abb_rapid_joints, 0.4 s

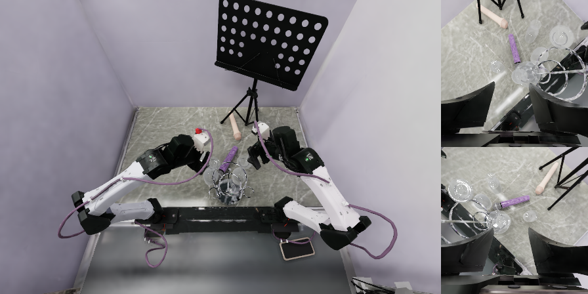R joints 31 55 70 -55 -10 -8, 201 -154 293, 57 54 -62, 69 -72 1, 79. L joints -54 62 68 -46 -7 -7, 186 75 277, 56 -55 -62, -69 -72 1, 78. Camera -187 9 969, 53 -2 -85, -1 -100 2
T_ROB_R: MoveAbsJ [30.7,54.6,70.1,-55.4,-10.3,-8.0], vmax, fine, tool0;
T_ROB_R: g_MoveTo 79.0;
T_ROB_L: MoveAbsJ [-54.5,61.9,68.3,-46.2,-6.8,-6.9], vmax, fine, tool0;
T_ROB_L: g_MoveTo 78.4;

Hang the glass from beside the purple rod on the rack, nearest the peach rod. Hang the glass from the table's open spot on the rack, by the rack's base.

T_ROB_R: MoveAbsJ [6.2,60.2,59.0,-46.8,-25.6,-23.9], vmax, fine, tool0;
T_ROB_R: g_MoveTo 82.4;
T_ROB_L: MoveAbsJ [-28.8,61.7,54.6,-31.8,14.6,10.6], vmax, fine, tool0;
T_ROB_L: g_MoveTo 82.4;
